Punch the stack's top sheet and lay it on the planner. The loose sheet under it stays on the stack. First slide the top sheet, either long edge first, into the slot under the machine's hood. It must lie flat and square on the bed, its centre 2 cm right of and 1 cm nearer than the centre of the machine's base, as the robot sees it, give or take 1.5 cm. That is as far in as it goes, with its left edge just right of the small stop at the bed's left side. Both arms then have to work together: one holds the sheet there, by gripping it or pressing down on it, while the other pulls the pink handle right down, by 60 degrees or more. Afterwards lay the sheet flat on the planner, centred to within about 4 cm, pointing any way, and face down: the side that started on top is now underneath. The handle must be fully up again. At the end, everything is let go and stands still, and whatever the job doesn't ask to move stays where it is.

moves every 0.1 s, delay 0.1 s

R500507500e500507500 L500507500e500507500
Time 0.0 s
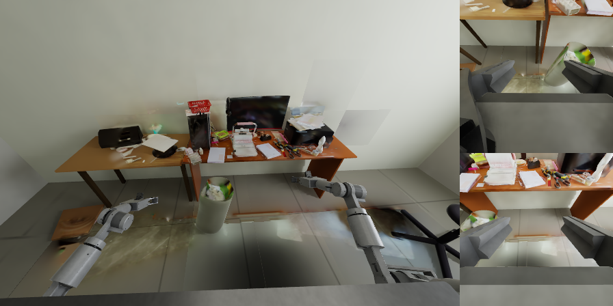C538 R610683422499563577600498502076e617643279 L381703398500567574600497503076e380646258 E500537

R499510502e500514502 L503514501e501514500
R499514502e500518501 L504518501e501518501
R500515501e500517501 L502518501e501518500
R500515501e500517501 L501518500e501518500
R499515501e499518501 L502518500e501518500
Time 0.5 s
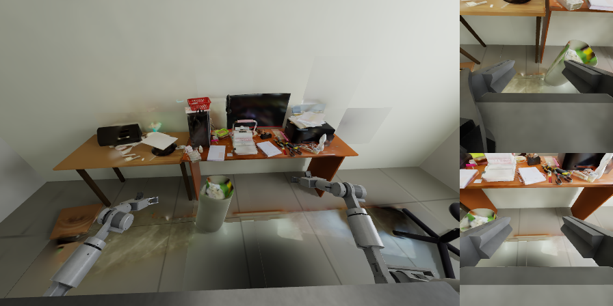C538 R610683422499563577600498502076e617643279 L381703399500567574600497503075e380645258 E500537

R499515501e500518501 L502518501e500518500
R500515501e500518501 L501518501e500518500
R500515501e500517501 L501518500e501518500
R499509502e500511501 L501512500e501512500
R500503502e500505501 L502506500e500506500
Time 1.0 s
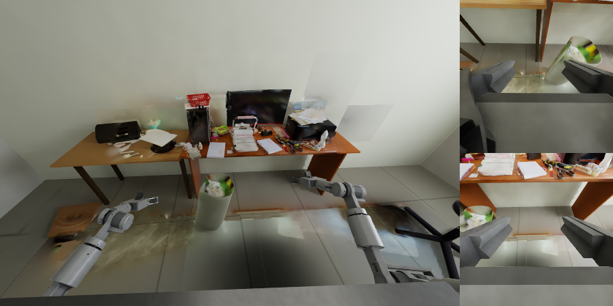C538 R610683422499563577600498502076e617642279 L381703398500567574600497503075e380645258 E500537

R500500501e499503501 L502502501e500503500
R499500501e500504501 L501502501e501504500
R499500501e500505501 L501503500e501505500
R500500501e500506502 L502503500e500506500
R500501501e500505501 L502504500e500505500
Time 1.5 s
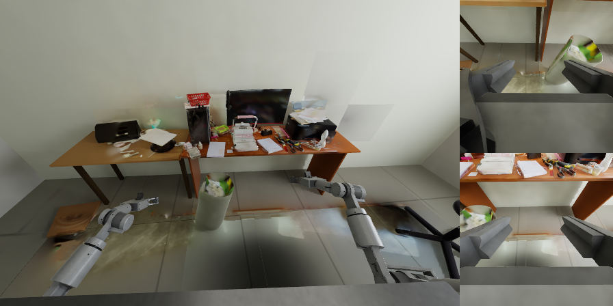C538 R610683422499563578600498503076e617643279 L381704398500567574600497502075e380645258 E500537

R499500502e500503501 L501503500e500504500
R499500502e500504502 L501503500e500505500
R500500501e500505501 L501502501e500506500
R500500501e500504501 L501504500e501505501
R499500501e500503501 L502503500e501503500
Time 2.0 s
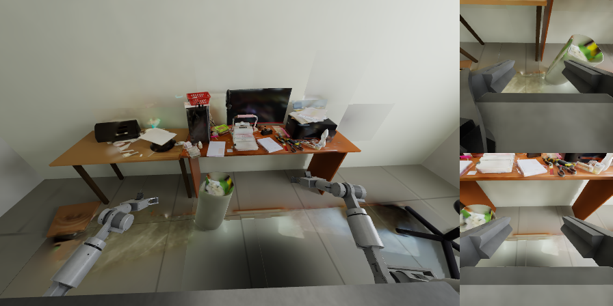C538 R610683422499563578600498503076e617643279 L381704398500567574600497502075e380645258 E500537

R499500501e500504501 L502503500e500504500
R500500501e500505502 L501503500e500505500
R500500502e500506502 L501503501e500506501
R499501502e500505502 L501504501e501505501
R500500501e500503501 L501502500e501504500
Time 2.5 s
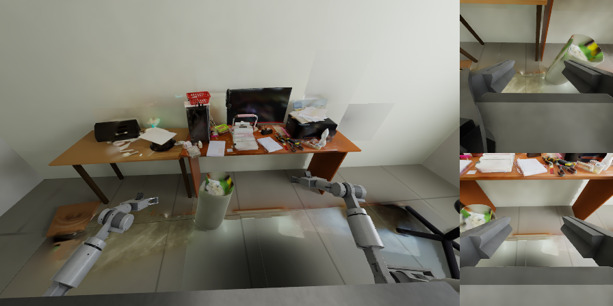C538 R610683422499563578600498503076e617643279 L381703398500567574600497503075e380645258 E500537

R500500501e500504501 L502502500e500504500
R499500501e500505502 L502503501e500505501
Re500505502 L501502501e500505500
Re500503501 Le500503500
R500498501e500500501 Le500500500
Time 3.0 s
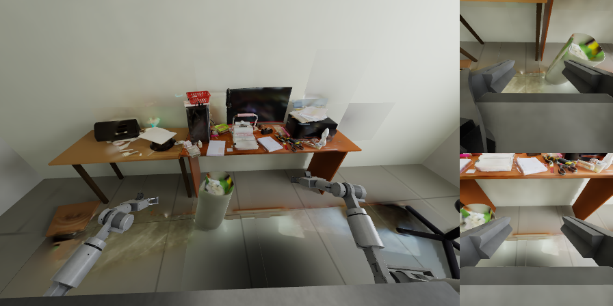C538 R610683422499563578600498503076e617643278 L381704398500567574600497503075e380645257 E500537

R500498501e500500501 Le501500500
R500498501e500500501 Le501500500
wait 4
R497498496504500500500 L504498498500503502500
R495497492508500500500 L507496496501506505500
R491494482515500500500 L514491494502511509500
R487491476522500500500 L520488491502515512500
R484493470525500501500 L522486490503517514500
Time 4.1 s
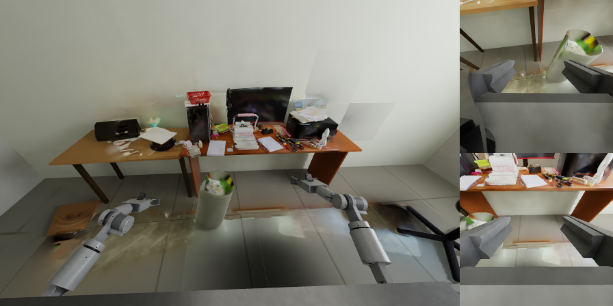C538 R607678418499548588600498502076e617644266 L386700397503566575599506490075e377645256 E500537

R483493468526500501500 L522487489503518515500e474495493
R481493468524497500500 L522486488503518515500e472494496
R479493470522495500500 L521486489503519516500
R478495472513488500500 L523486489503519515500
R474497472506482499500 L522485489503518515500
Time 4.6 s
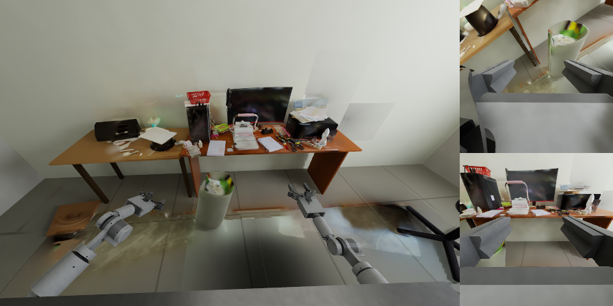C538 R596674402491508599600500509076e626642246 L399692392511564576584534459075e366642253 E500537

R475499474500477497500 L522485489503518515500
R472503474496473497500 L523486489503518515500
R473503475495473496500 L523486489503518515500
R472503475495473495500 L523485490503519515500
R473502477496474496500 L522485490503519515500
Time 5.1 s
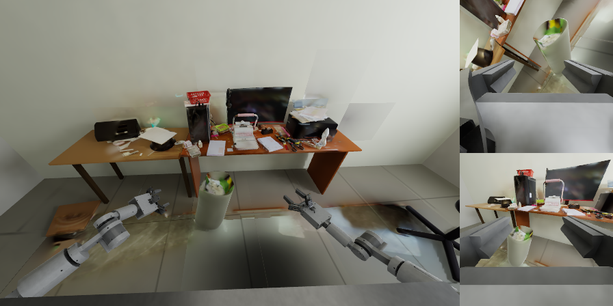C538 R581675386449512585586500551076e662629255 L411685385519565574553557437075e355638258 E500537

R475502479497476496500 L522484490503518515500
R481501486498482497500 L523485490503518515500
R488499492499488498500 L523485490503518515500
R494499496500495499500 L523484490503518515500
L523484490503518515500
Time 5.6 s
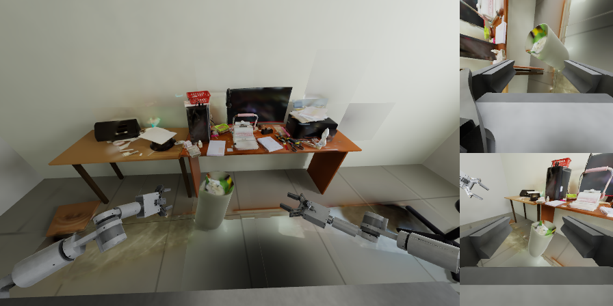C538 R571676378425518564565501576076e678615275 L424677380525568569510569428075e347632269 E500537

L522485491503518514500
L521486492503517513500
L515489494502512510500
L510492496501507506500
L505496498501504503500e504502503
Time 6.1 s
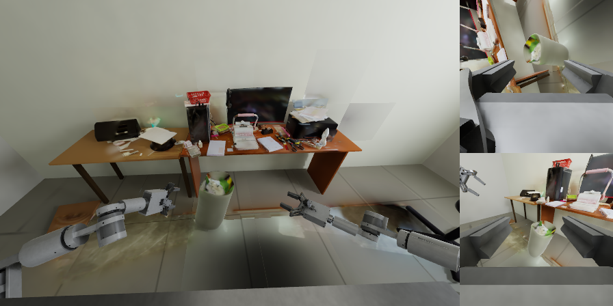C538 R571675378425518564565500576076e678614276 L433671376528571564476570433075e346628282 E500537

Le503503498
hold
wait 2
B504497502
B508494503
B512491504
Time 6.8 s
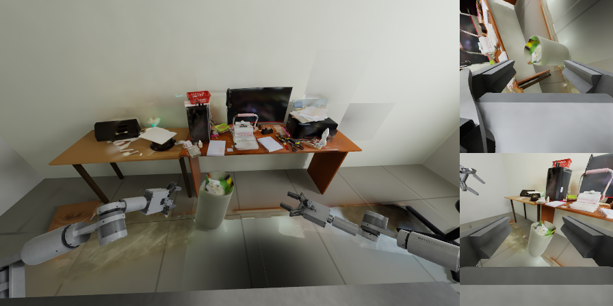C538 R571675378425518564565500576076e678614276 L435670375529571564471570435075e347628284 E500537

B515489505
B516488505
B516488505
B516488505
B516488505
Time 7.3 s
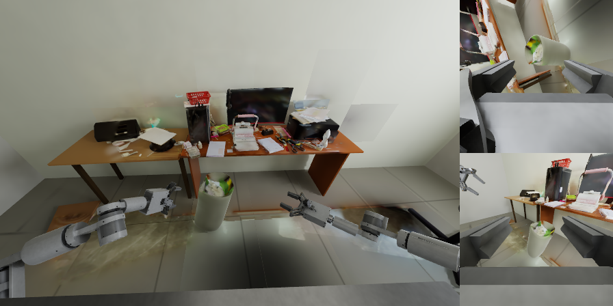C538 R571675378425518564565500576076e678614276 L435670375529571564471570435075e347628284 E500537

B517488505
B517487505
B517487505
B516487505
B516487505
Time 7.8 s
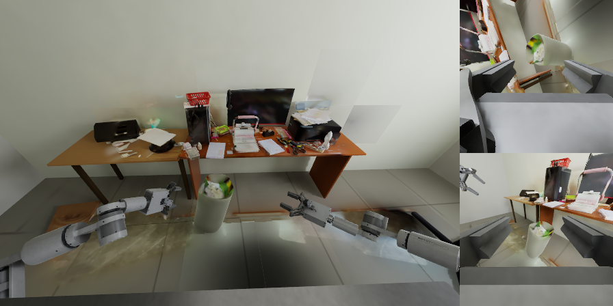C538 R571675378425518564565500576076e678614276 L435670375529571564471570435075e347628284 E500537

B516488505
B516488505
B516488505
B516488505
B516487505
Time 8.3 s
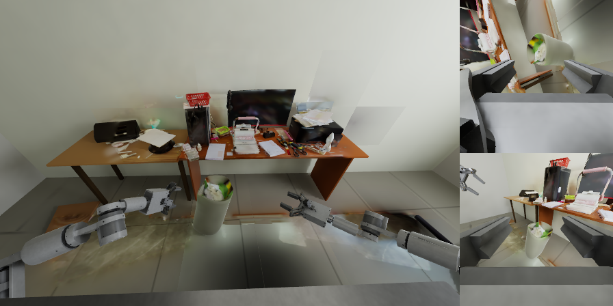C538 R571675378425518564565500576076e678614276 L435670375529571564471570435075e347628284 E500537

B517487505
B517487505
B517487505
B517488505
B516488505
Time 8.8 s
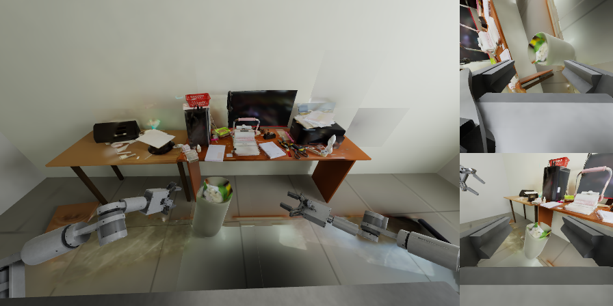C538 R571675378425518564565500576076e678614276 L435670375529571564471570435075e347628284 E500537

B516488505
B516488505
B516487505
B516487505
B516487505
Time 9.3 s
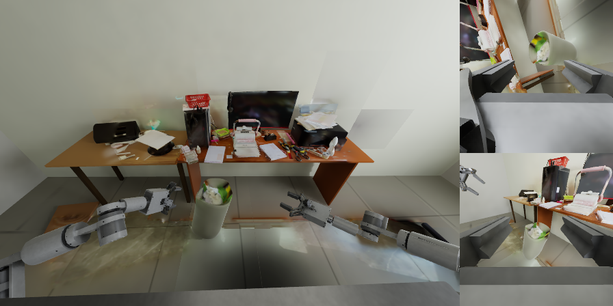C538 R571675378425518564565500576076e678614276 L435670375529571564471570435075e347628284 E500537

B516487505
B516488505
B516488505
B517488505
B517488505
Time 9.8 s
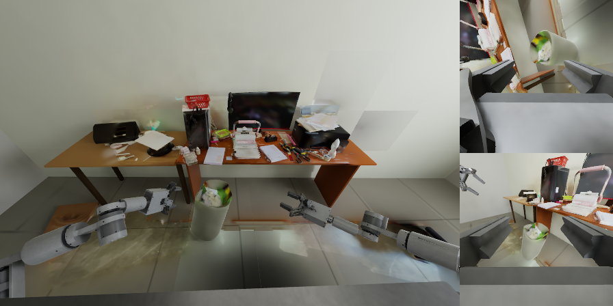C538 R571675378425518564565500576076e678614276 L435670375529571564471570435075e347628284 E500537

B517487505
B516487505
B516487505
B516487505
B516488505
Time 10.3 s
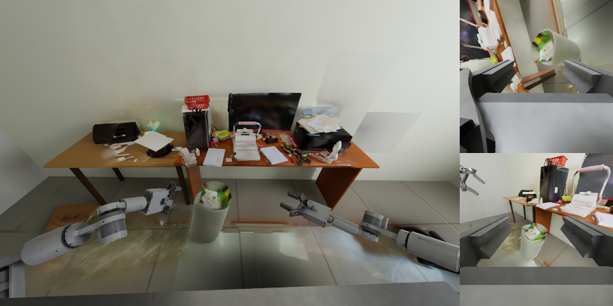C538 R571675378425518564565500576076e678614276 L435670375529571564471570435075e347628284 E500537

B516488505
B516488505
B516488505
B516487505
B517487505
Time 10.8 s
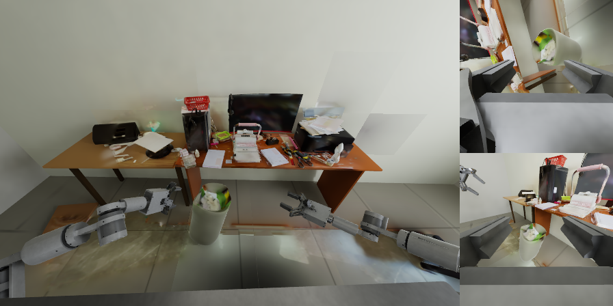C538 R571675378425518564565500576076e678614276 L435670375529571564471570435075e347628284 E500537

B517487505
B517487505
B516488505
B516488505
B516488505
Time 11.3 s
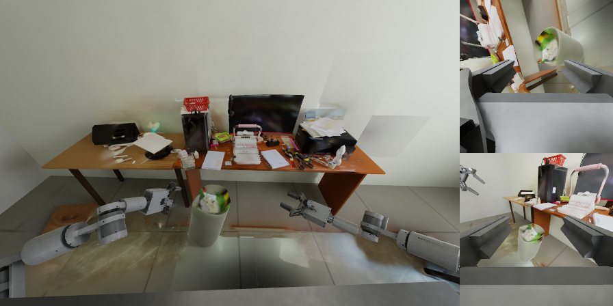C538 R571675378425518564565500576076e678614276 L435670375529571564471570435075e347628284 E500537

B516488505
B516487505
B516487505
B516487505
B516487505
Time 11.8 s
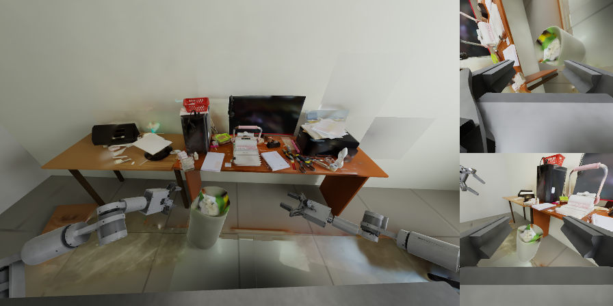C538 R571675378425518564565500576076e678614276 L435670375529571564471570435075e347628284 E500537

B516488505
B516488505
B516488505
B516488505
B516487505
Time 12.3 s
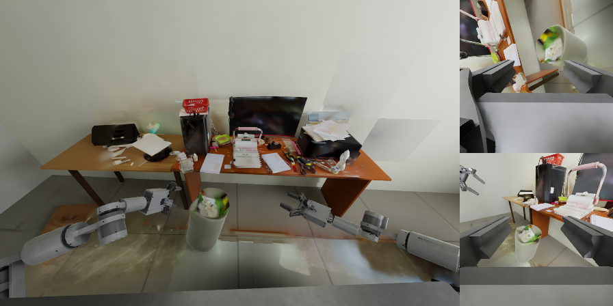C538 R571675378425518564565500576076e678614276 L435670375529571564471570435075e347628284 E500537

B517487505
B517487506
B517487505
B516488505
B516488505
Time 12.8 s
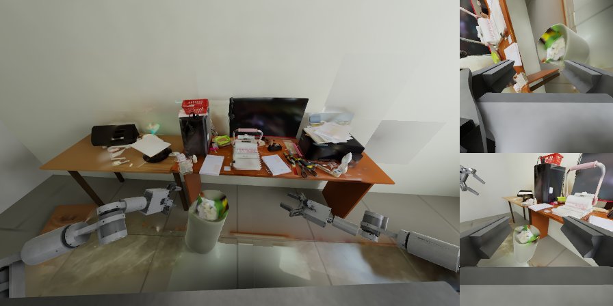C538 R571675378425518564565500576076e678614276 L435670375529571564471570435075e347628284 E500537

B516488505
B516487505
B516487505
B516487505
B516487505
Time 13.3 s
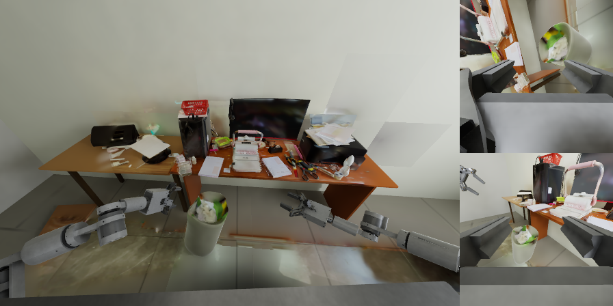C538 R571675378425518564565500576076e678614276 L435670375529571564471570435075e347628284 E500537

B516488505
B516488505
B516488505
B516487505
B516487506
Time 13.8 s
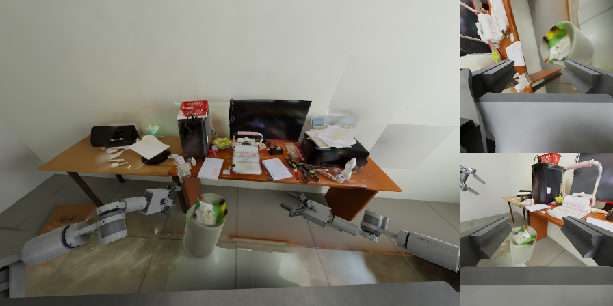C538 R571675378425518564565500576076e678614276 L435670375529571564471570435075e347628284 E500537

B516487506
B516487505
B516488505
B516488505
B516488505
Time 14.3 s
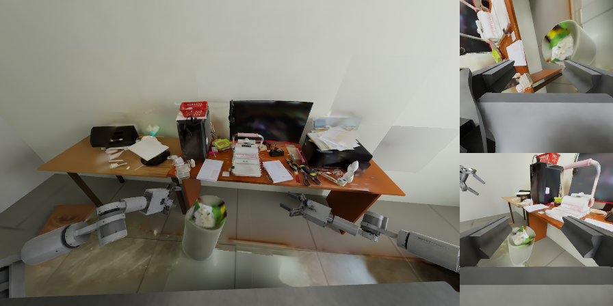C538 R571675378425518564565500576076e678614276 L435670375529571564471570435075e347628284 E500537

B516487505
B516487505
B517487505
B517487505
B517488505
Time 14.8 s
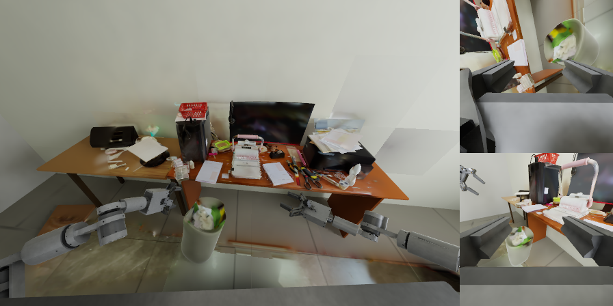C538 R571675378425518564565500576076e678614276 L435670375529571564471570435075e347628284 E500537

B516488505
B516488505
B516487505
B516487505
B516487505
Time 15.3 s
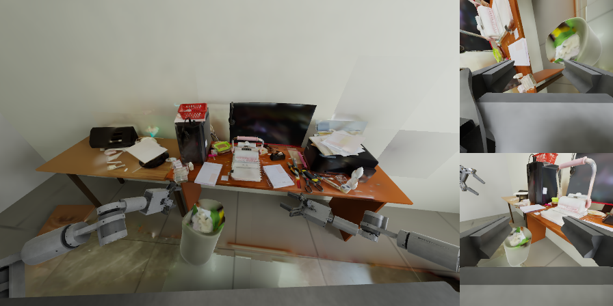C538 R571675378425518564565500576076e678614276 L435670375529571564471570435075e347628284 E500537

B516487505
B516488505
B516488505
B516488505
B516487505
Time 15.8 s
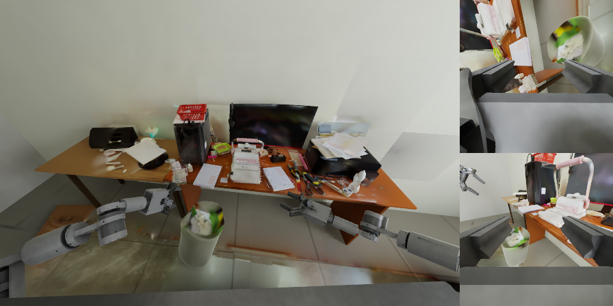C538 R571675378425518564565500576076e678614276 L435670375529571564471570435075e347628284 E500537

B516487505
B516487505
B516487505
B516487505
B516488505
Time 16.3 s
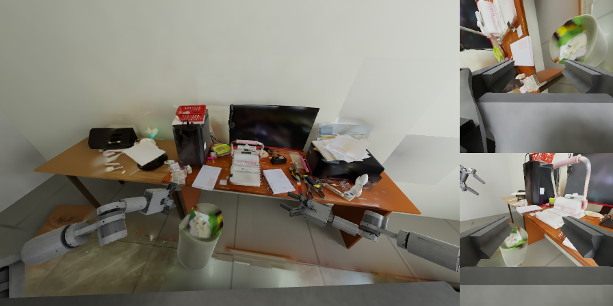C538 R571675378425518564565500576076e678614276 L435670375529571564471570435075e347628284 E500537

B516488505
B516488505
B516487505
B516487505
B516487505
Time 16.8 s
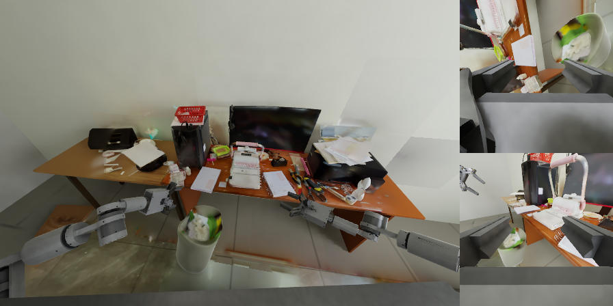C538 R571675378425518564565500576076e678614276 L435670375529571564471570435075e347628284 E500537

B516487505
B516487505
B516487506
B516488506
B516488505
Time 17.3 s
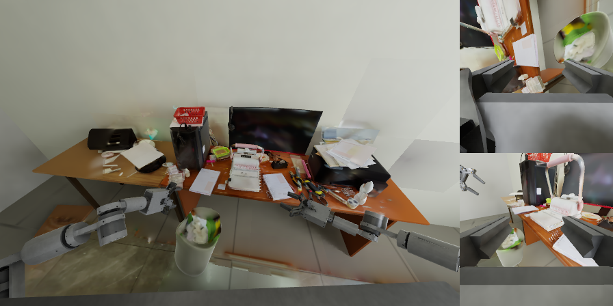C538 R571675378425518564565500576076e678614276 L435670375529571564471570435075e347628284 E500537

B516488505
B516487505
B516487505
B516487505
B516487505
